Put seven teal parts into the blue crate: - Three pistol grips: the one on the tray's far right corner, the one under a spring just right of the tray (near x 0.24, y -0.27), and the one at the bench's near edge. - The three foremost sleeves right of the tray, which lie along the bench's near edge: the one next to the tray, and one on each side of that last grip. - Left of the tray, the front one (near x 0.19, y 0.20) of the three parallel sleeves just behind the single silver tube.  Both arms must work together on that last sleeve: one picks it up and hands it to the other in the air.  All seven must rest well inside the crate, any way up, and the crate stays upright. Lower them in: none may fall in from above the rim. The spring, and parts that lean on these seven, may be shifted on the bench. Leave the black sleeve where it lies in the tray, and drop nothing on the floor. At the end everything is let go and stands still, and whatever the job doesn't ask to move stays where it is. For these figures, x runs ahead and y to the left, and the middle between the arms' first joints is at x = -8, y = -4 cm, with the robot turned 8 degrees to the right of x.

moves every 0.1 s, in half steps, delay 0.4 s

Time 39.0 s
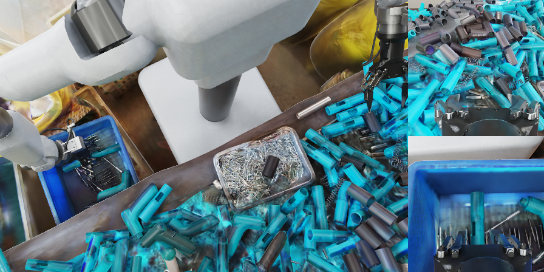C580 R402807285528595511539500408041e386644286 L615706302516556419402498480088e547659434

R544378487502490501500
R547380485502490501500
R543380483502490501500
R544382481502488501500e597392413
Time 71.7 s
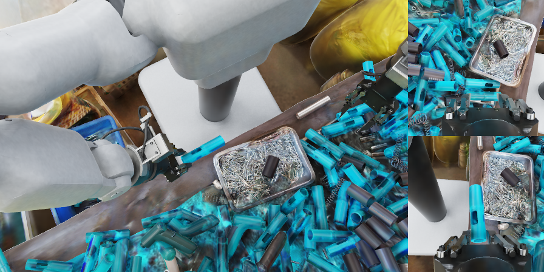C580 R484709272544588516549491413028e431555258 L584693290481590462429514569049e628583393

R374538504502506505490 L505502504
R376548501500506504490
R384564502500504504490 Le481450471
R389576501502504505490 Le477442465
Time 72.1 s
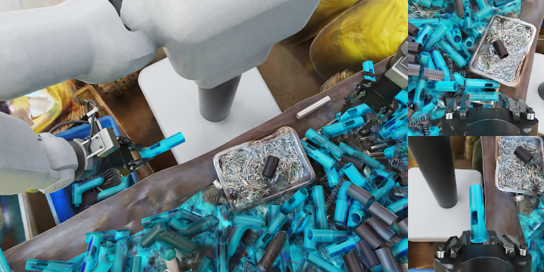C580 R458712275543589516546493412028e424555263 L585694291481591462430514570049e627577390

R401590499503506504490 L503504504
R407598496500504504490e428594499
R420606495500504504490
R429610491 Le483464476
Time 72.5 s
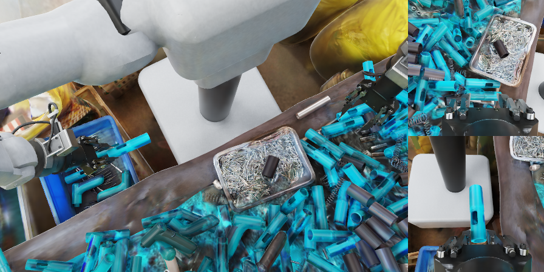C580 R435724276542590516544495410028e413568261 L585693290481591462430515570049e625572387

R436614490501502503490 Le483464476
R439616489502502505490
R442618488
R441618485498504504490
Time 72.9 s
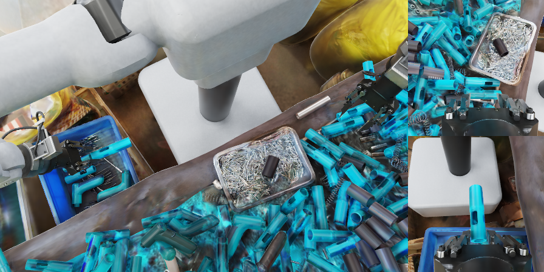C580 R420746276540590515542497409028e399588261 L584693290481590462429514569049e623569385

R440618487500504504490
R443618484 Le490482489
R460618481 Le490484489
R474618485498504504490
